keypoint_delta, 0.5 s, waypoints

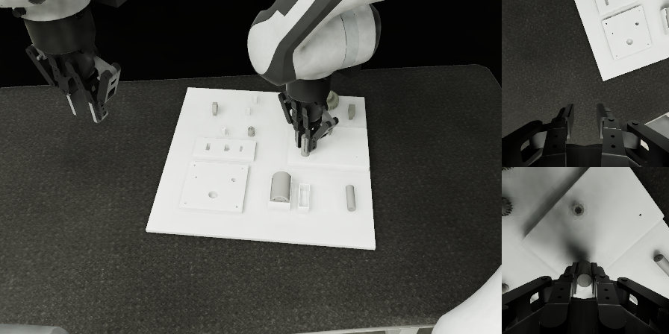R 93 654 663, 3 99 -10, 63 -10 -77, 15. L -229 449 528, 0 100 0, 90 0 -44, 27. Camera 706, -1 74 67, 100 1 0

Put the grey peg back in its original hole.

R506503481501498517482505540 L500500500500500500500500500
